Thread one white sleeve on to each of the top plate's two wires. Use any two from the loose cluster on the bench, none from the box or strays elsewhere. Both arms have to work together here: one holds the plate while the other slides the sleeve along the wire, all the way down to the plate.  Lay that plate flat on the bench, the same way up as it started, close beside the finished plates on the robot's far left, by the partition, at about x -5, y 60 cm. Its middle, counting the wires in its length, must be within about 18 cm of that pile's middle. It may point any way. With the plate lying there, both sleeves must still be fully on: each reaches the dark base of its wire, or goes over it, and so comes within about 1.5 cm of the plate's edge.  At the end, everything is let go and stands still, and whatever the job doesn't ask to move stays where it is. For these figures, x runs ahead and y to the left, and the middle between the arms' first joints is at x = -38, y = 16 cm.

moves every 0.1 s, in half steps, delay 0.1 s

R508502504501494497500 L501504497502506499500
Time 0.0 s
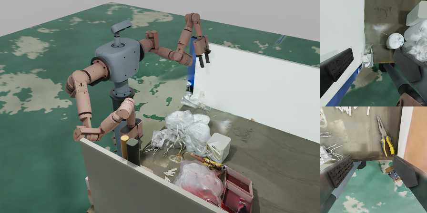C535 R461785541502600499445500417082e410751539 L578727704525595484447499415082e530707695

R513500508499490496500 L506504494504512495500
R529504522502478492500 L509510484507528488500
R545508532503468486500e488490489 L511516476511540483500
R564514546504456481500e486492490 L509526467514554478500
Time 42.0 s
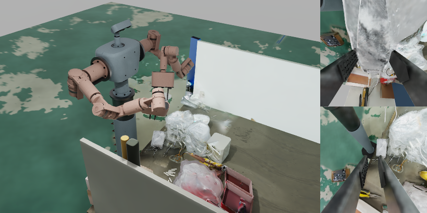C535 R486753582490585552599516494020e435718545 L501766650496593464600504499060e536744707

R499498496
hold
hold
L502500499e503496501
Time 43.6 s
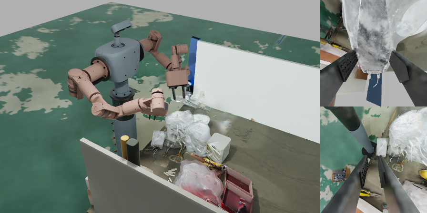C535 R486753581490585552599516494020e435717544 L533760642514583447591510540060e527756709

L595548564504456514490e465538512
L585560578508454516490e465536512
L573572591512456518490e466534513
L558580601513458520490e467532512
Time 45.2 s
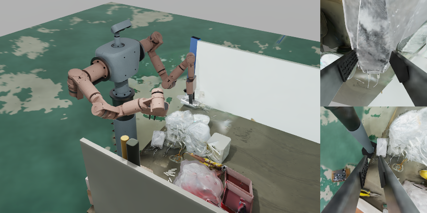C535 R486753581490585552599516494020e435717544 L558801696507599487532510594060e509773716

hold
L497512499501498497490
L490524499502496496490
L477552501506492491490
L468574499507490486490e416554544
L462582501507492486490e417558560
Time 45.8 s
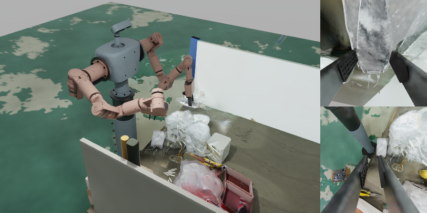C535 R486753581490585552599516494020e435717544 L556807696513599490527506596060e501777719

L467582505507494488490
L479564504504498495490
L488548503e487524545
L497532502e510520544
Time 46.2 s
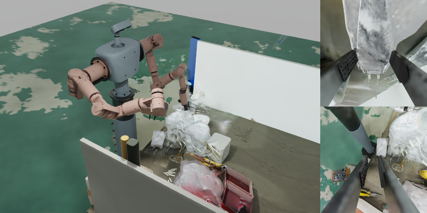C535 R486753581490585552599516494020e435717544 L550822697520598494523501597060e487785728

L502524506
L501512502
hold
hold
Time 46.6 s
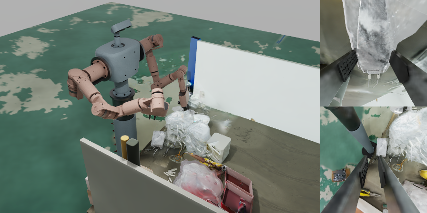C535 R486753581490585552599516494020e435717544 L550826697520598494523501597060e488788732

hold
hold
L500500500500500500523
L500500500500500500523
L500500500500500500515
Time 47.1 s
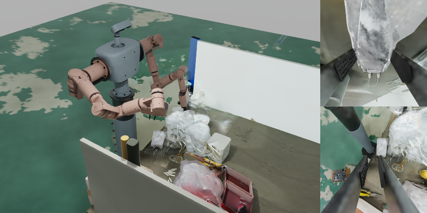C535 R486753581490585552599516494020e435717544 L550826697520598494523501597074e488788732

hold
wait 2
L500482500
L500466500
L508444494
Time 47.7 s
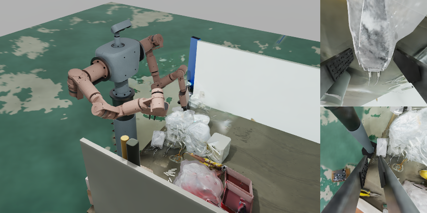C535 R486753581490585552599516494020e435717544 L550824697520598494523501597081e490787732

L517428489e572480481
L517440489e568482491
L516460494
L506482498
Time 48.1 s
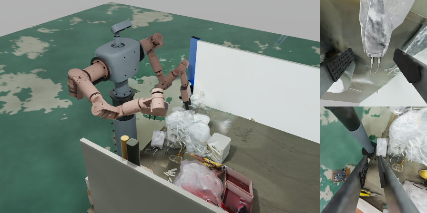C535 R486753581490585552599516494020e435717544 L552812695520598494523501597081e500784728

L503494498
hold
hold
hold
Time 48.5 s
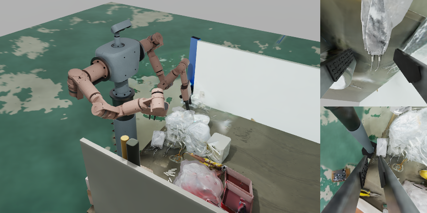C535 R486753581490585552599516494020e435717544 L553810695520598494523502597081e502783728

hold
hold
hold
hold
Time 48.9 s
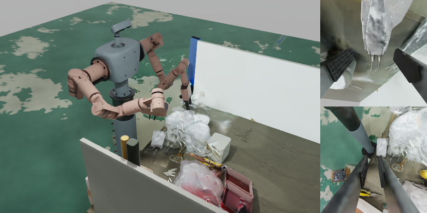C535 R486753581490585552599516494020e435717544 L553810695520598494523502597081e502783728

hold
hold
hold
hold
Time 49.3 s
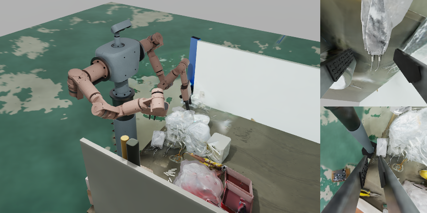C535 R486753581490585552599516494020e435717544 L553810695520598494523502597081e502783728

hold
hold
hold
hold
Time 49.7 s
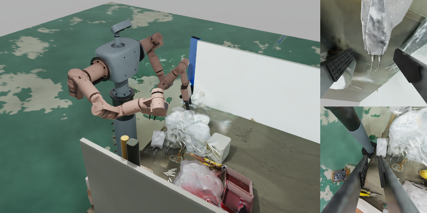C535 R486753581490585552599516494020e435717544 L553810695520598494523502597081e502783728

done
